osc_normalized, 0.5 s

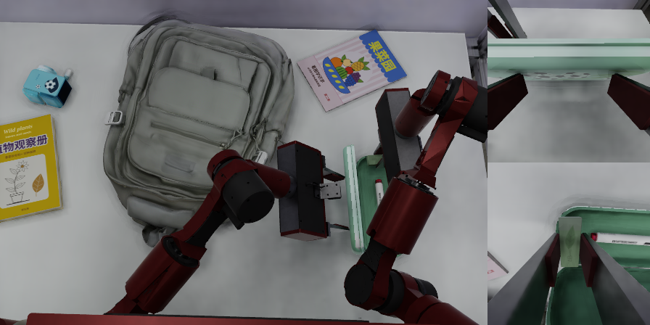R 428 -275 53, 1 0 -100, -100 -9 -1, 20. L 326 -178 79, 3 -71 -71, -100 -4 -1, 92. Camera 73 -7 969, 35 1 -94, 3 -100 0

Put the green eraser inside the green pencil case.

[-0.049, -0.006, -0.040, 0.000, 0.011, -0.041, 0.69, 0.000, 0.000, 0.000, 0.000, 0.000, 0.000, -0.99]
